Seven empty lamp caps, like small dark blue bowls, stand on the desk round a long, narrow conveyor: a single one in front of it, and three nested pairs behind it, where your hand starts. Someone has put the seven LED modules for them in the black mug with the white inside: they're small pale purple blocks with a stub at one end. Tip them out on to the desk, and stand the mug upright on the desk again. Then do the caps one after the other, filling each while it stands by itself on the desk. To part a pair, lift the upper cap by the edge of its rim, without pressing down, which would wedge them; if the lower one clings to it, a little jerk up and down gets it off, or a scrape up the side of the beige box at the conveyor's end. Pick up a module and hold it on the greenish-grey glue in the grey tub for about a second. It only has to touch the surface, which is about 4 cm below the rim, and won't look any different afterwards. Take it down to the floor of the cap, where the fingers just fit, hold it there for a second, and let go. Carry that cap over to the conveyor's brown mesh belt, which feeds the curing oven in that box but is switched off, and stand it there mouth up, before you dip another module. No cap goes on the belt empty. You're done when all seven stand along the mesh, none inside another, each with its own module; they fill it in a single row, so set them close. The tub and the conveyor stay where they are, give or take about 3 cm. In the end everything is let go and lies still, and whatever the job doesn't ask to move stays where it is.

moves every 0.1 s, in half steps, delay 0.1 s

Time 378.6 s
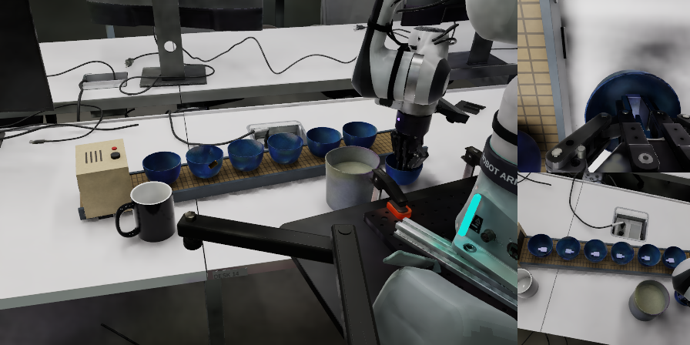C533 R584660504499600499529499404016e579494466

R506522513
R504518507
R504510505
R501506502
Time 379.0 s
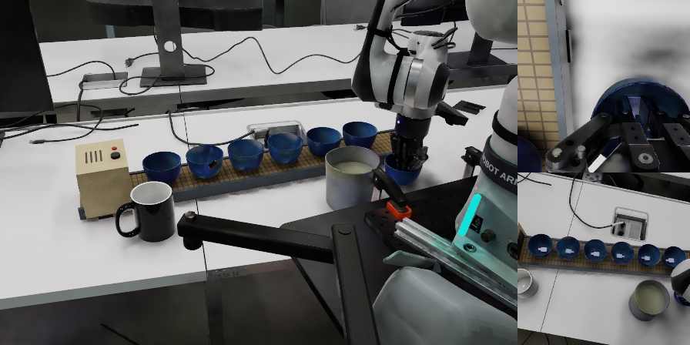C533 R585662506500600500530500405016e580496467

R501506502
R501506502
R500506500
R500506500
R500506500
R500506500
R500506500
R500506500
R500506500
R500504500
R500502500
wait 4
R500502500500500500514
R500502500500500500509
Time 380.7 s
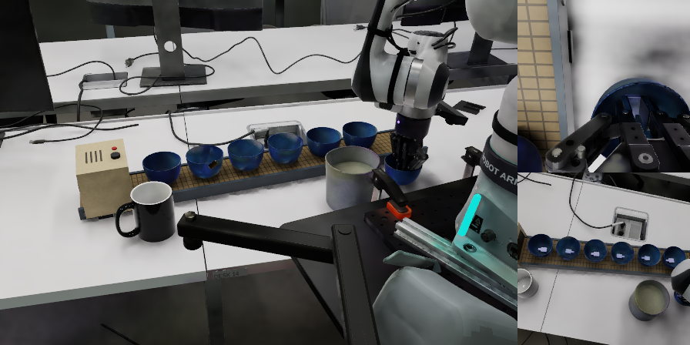C533 R585662506500600500531500405016e580496467

R500502500500500500509
hold
R502504493
R502504493
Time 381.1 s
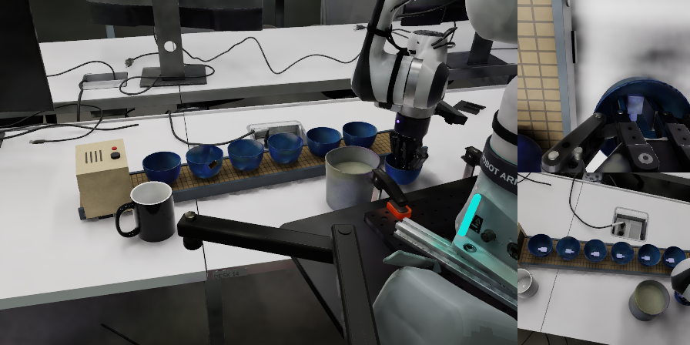C533 R585662507500600501531501405025e580495467

R502502493
R502502493
R502502493
R502502493
R500502494
R502462493
R502420493
R502402491
R501388483502500501500
R500386465505500503500
R503390445507500504500
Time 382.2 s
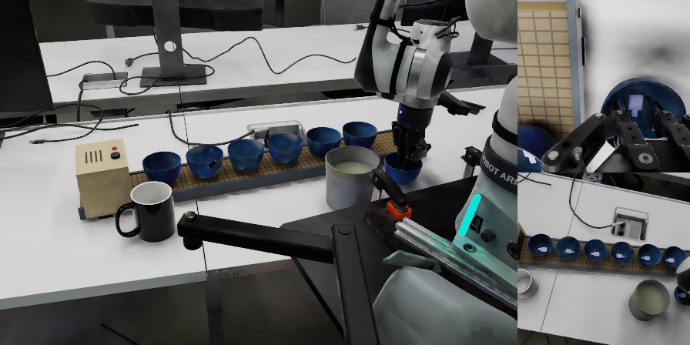C533 R586656509500600503531502405025e580492465

R506408434510500506500
R512422432510500506500
R513444436509502504500
R513460444509500502500
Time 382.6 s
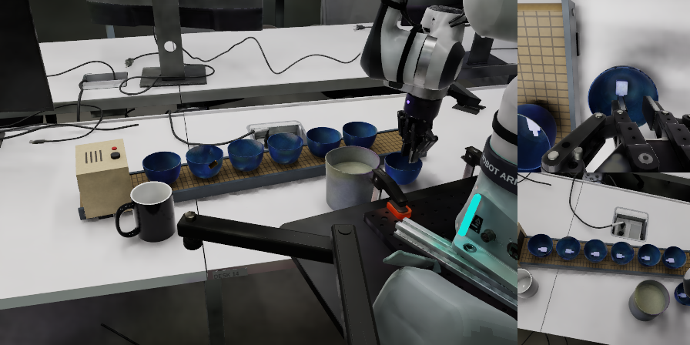C533 R586647504497600507531508405025e586483460

R508486454509500502500
R504502462511498501500
R502506470509498502500
R502516477
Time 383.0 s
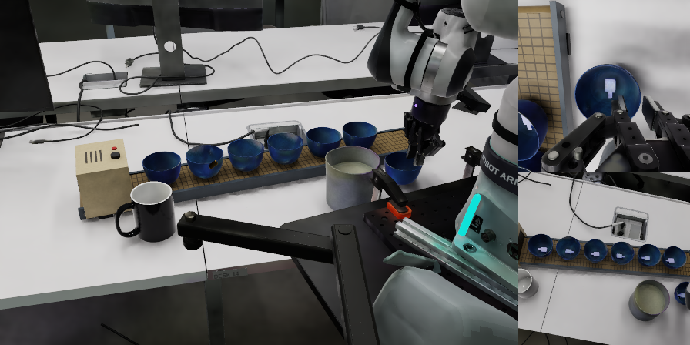C533 R587646499496599512530513405025e595483459

R501518483
R501516489
R499512496502500499500
R499510502
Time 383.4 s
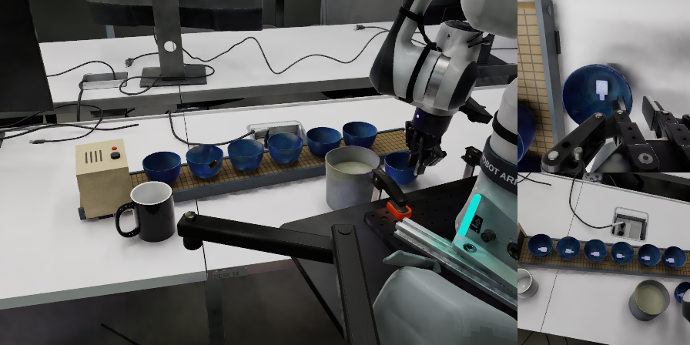C533 R587651496495599514530515406025e600488462

R501510504504500499500
R503510503
R502510501
R502504499
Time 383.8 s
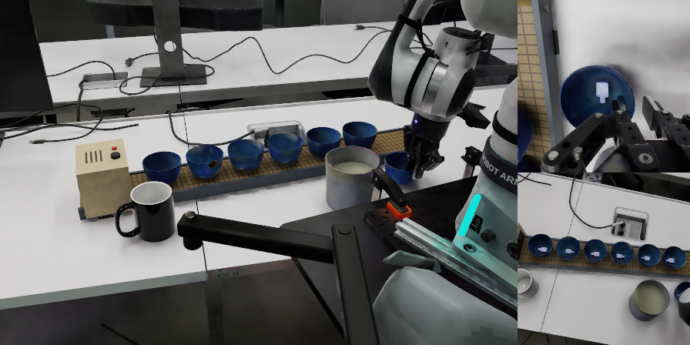C533 R587653497495599515530516406025e601491464

hold
R502492499
R502490499
R502488499
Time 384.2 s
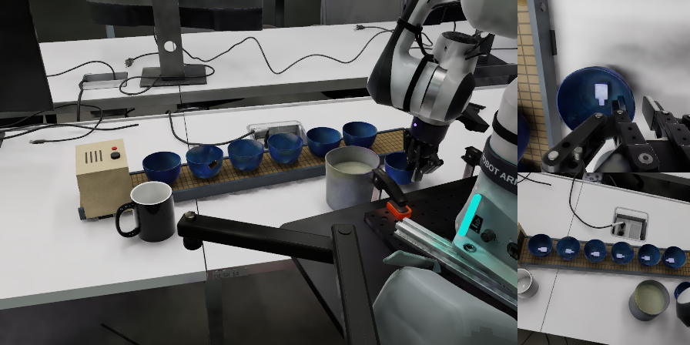C533 R587655497495599516529517406025e602493464

R501490498
R501490498
R501490498
R501490496
R501492496
R500494494
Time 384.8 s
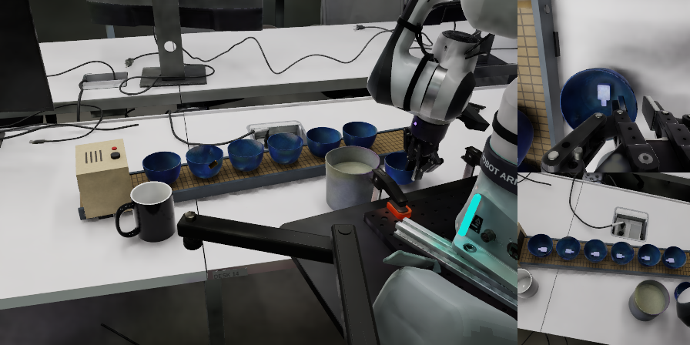C533 R587654497495598517530517406025e602493464

R500496492
R500498494
R499500496
hold
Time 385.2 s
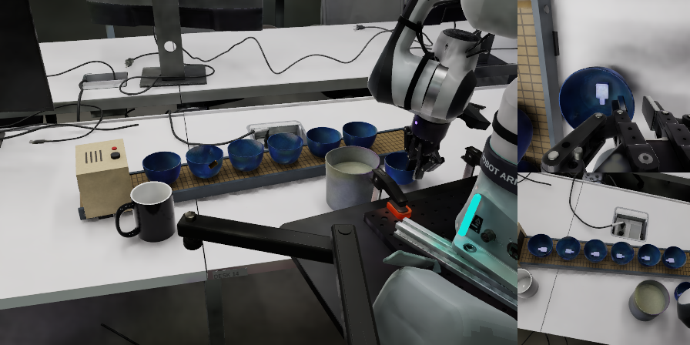C533 R587654497495599516530517406025e602492464

hold
hold
R500500500501500502475
R498500501501500502475
R500502500501500502477
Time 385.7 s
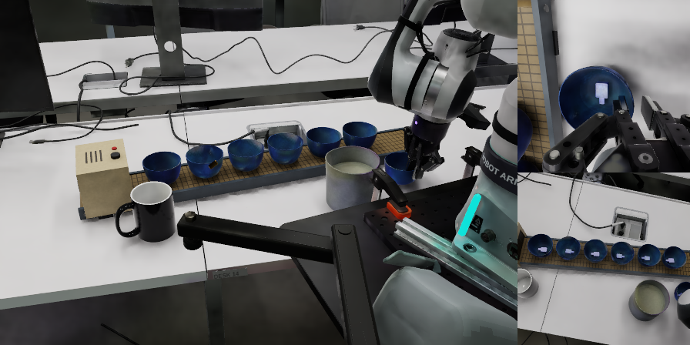C533 R587653497495599516530517406017e602492464

R502502499500500500488
R502502499500502500495
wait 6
R501470504
R500438508
R500412523
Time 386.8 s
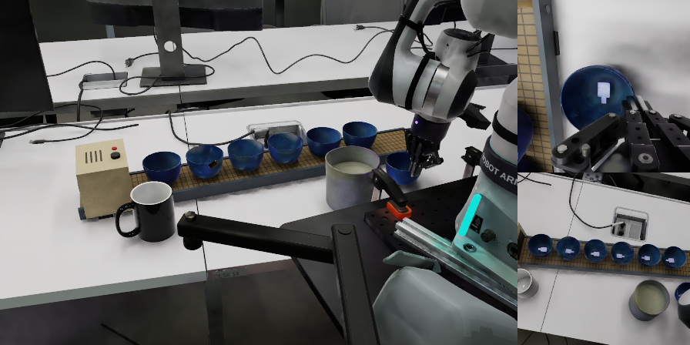C533 R588653497495598517530517406004e602490463

R500394535
R496392553
R494396566
R495416576
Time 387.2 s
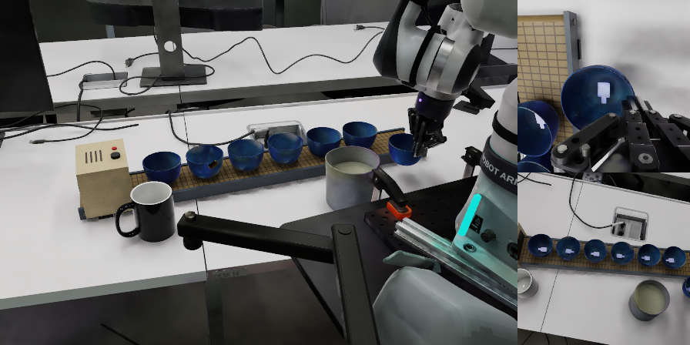C533 R589641503494598517529518406004e599480457

R493432587
R492456573
R491478577
R492492583
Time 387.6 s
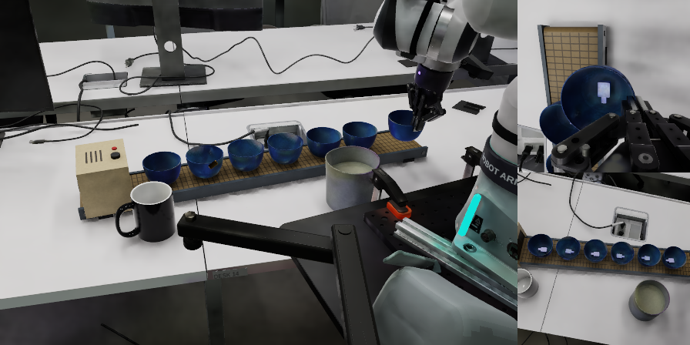C533 R589631513495599516530517406004e591473452

R494510589
R495524593
R492546583
R492560569
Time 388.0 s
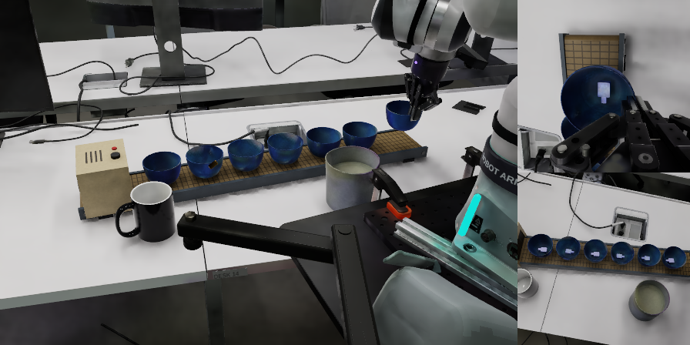C533 R590630522495598517529517406004e589474453

R492560554
R491558542
R491552534
R490546532
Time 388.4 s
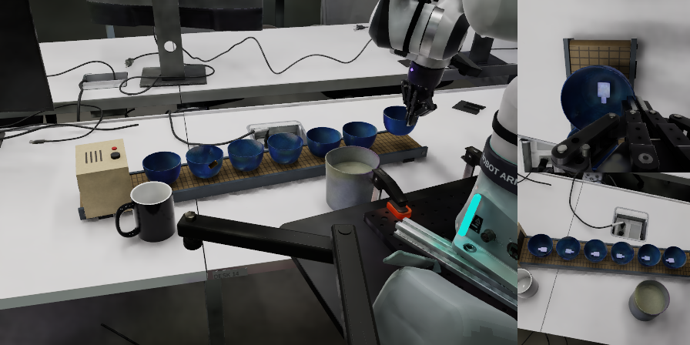C533 R590636527495599516529517406004e589480458

R492540529
R492534529
R491532527
R493530527
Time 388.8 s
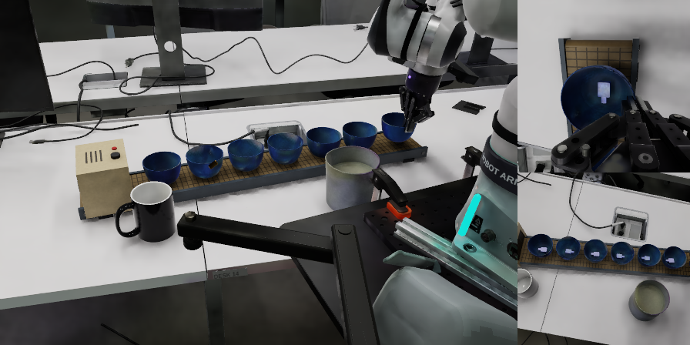C533 R590641528494599515529516406004e589484461

R493530527
R493526527
R493522527
R493516525
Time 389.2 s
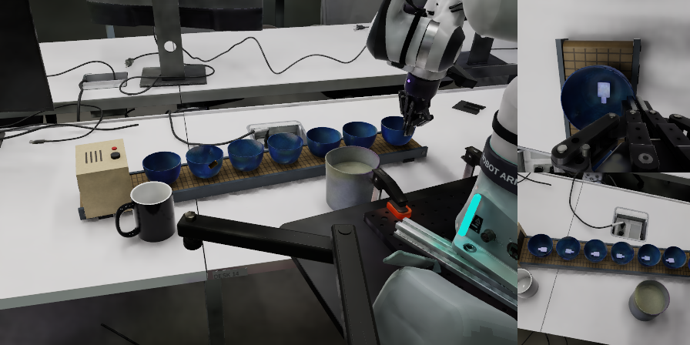C533 R590644528494599514529515405004e589486462

R493512525
R492510523
R492510523
R491510519
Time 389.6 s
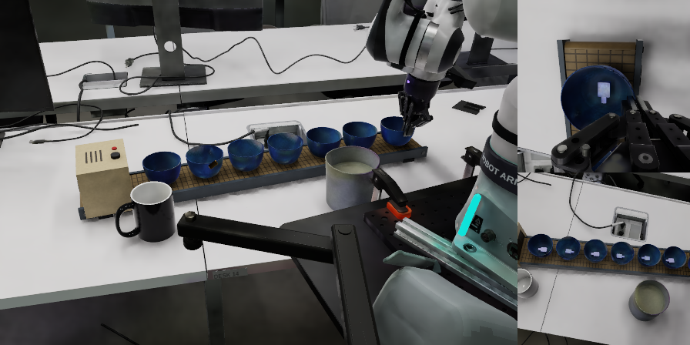C533 R590644529495599515529516406004e589487463

R491510513
R494506508
R499502502
hold
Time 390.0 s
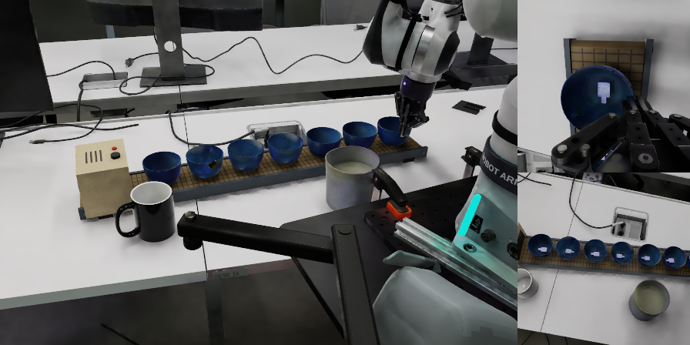C533 R588646531495598517530517406004e588489464

R504498499
R503498497
R503498497
R503498497
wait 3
R501498498498498501540
R501498498498498501540
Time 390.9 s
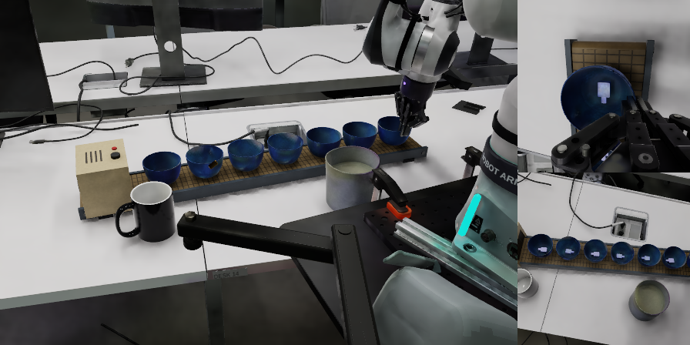C533 R589646531495598517530517406004e588489464

R499498498498500501540
R499498496499500502540
R495498497499500502540
R495498497499500502540
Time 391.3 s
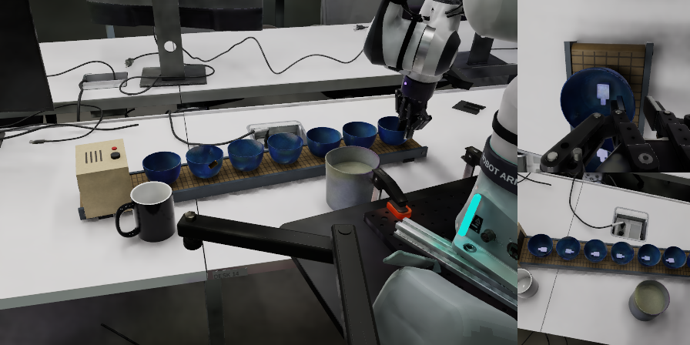C533 R589646531496598517530517406032e588489464

R495498497499500502540
R496498499501500502539
R496498501501500502529
R498498501501500502520
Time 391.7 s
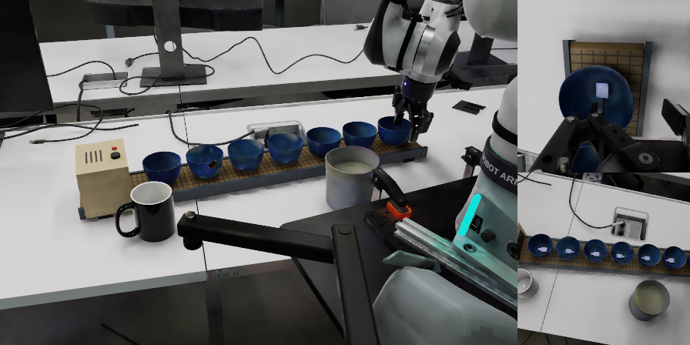C533 R589646531495599516530517406071e588489464

R500498500500500500510
hold
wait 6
R503462495
R504428491
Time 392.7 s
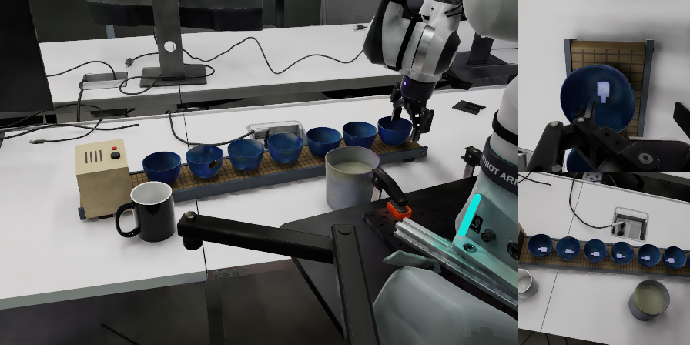C533 R589646531495599516530517406086e588488463

R503392489
R500370485
R497360482
R494360479
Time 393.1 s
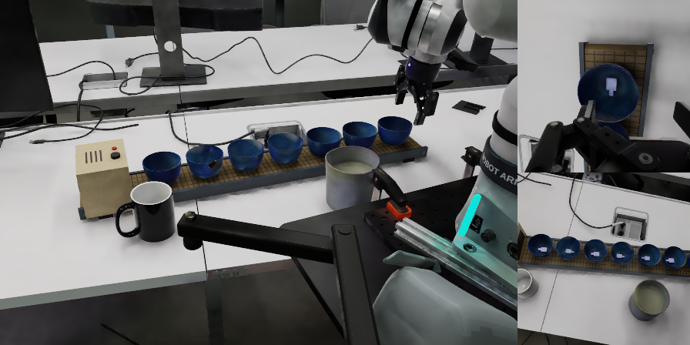C533 R590633533494598517530518406086e587480458

R493402475
R495444474
R497480476
R500502479
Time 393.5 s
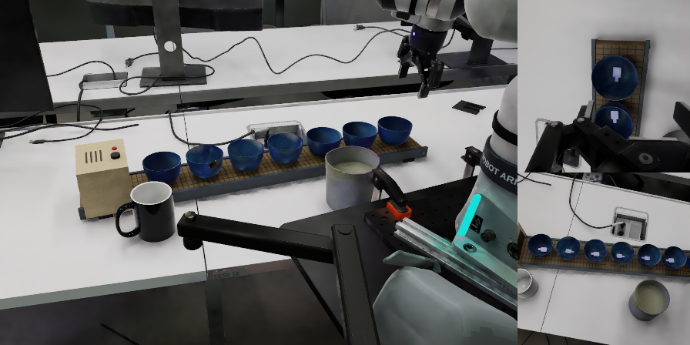C533 R589617532494598517530518406086e585469448

R500508485
R498504494
hold
R500498506
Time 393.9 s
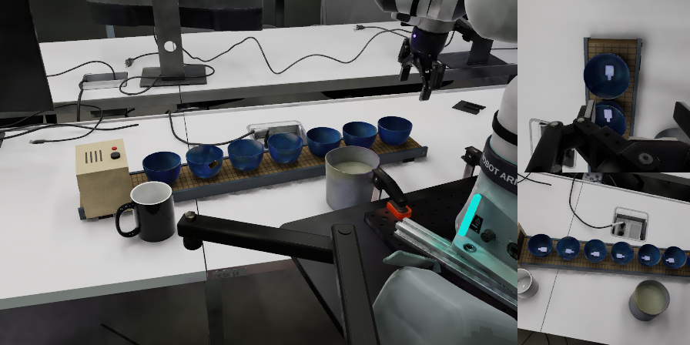C533 R589618529495599515530516406086e584468448

R502498506
R502498506
R502498506
R501498504
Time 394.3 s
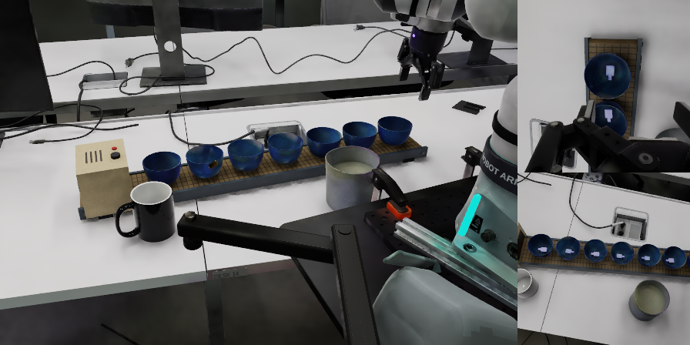C533 R589618530495599516530516406086e584468448

hold
hold
hold
hold
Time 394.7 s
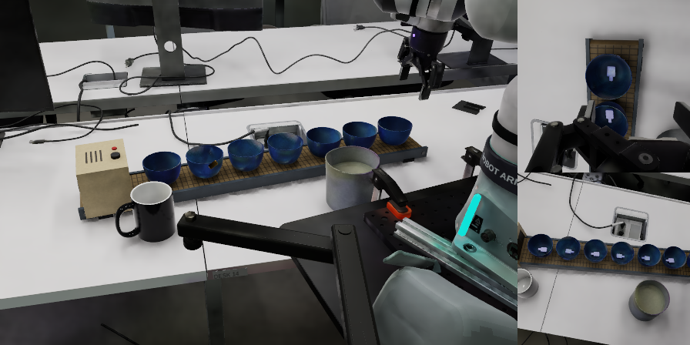C533 R589618530495599516530517406086e584468448

hold
hold
hold
hold
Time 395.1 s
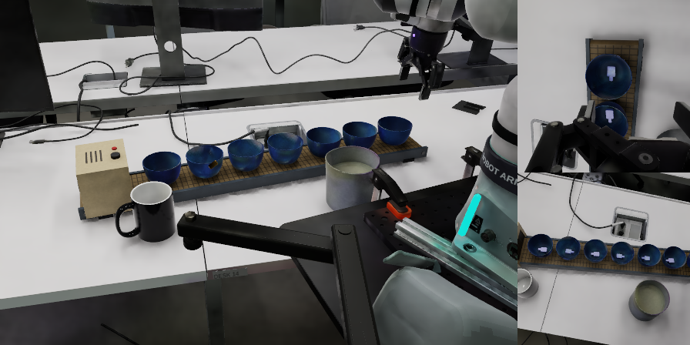C533 R589618530495599516530517406086e584468448

hold
hold
hold
hold
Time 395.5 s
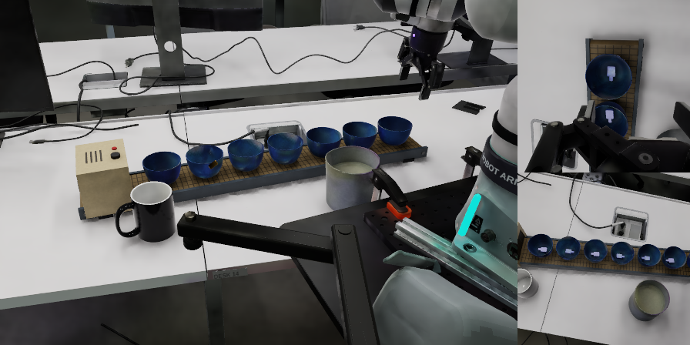C533 R589618530495599516530517406086e584468448

hold
hold
hold
hold
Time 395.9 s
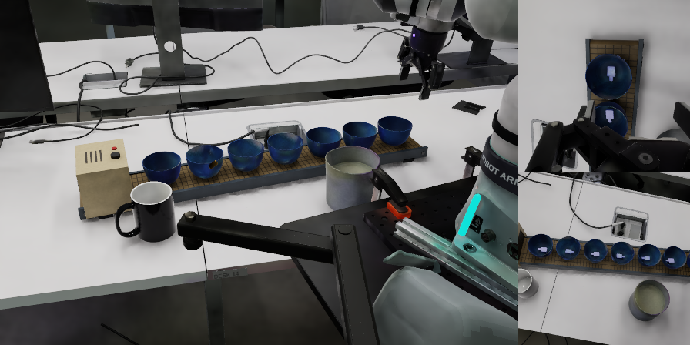C533 R589618530495599516530517406086e584468448

done
